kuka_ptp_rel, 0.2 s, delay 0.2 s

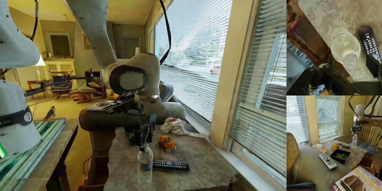R joints -42 26 26 -138 -33 158 55, 476 -92 197, 0 -1 -100, 66 75 0, 60. Camera 362 -472 520, 24 93 -28, 97 -25 2

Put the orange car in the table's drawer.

PTP_REL {A1 -1.51, A2 -2.83, A3 3.45, A4 2.38, A5 5.10, A6 -4.77, A7 -3.16}
GRIP(65.3)
